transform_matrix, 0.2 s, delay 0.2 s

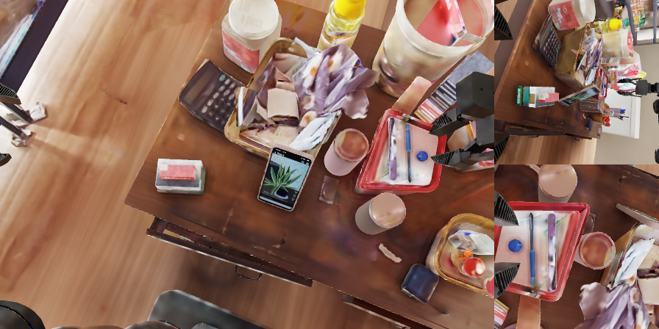R 529 -244 180, -11 32 -94, 96 29 -1, 41. L 291 418 205, 32 -88 -34, -94 -35 0, 94. Camera 195 -18 851, 26 10 -96, 36 -93 0
right matrix: -0.268 0.958 -0.108 0.529 0.901 0.288 0.325 -0.244 0.342 -0.010 -0.940 0.180; gripper: 0.041
left matrix: 0.120 -0.939 0.324 0.291 -0.320 -0.345 -0.882 0.418 0.940 0.002 -0.341 0.205; gripper: 0.094

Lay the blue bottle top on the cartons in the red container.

right matrix: -0.267 0.959 -0.097 0.534 0.901 0.284 0.329 -0.254 0.343 0.001 -0.939 0.229; gripper: 0.094
left matrix: 0.120 -0.939 0.323 0.290 -0.320 -0.344 -0.883 0.418 0.940 0.002 -0.342 0.204
